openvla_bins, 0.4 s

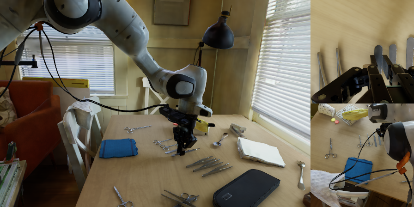R 106 197 792, -15 97 21, -47 -25 84, 12. Camera 432, 3 -96 -27

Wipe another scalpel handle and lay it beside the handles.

128 130 129 129 128 128 0
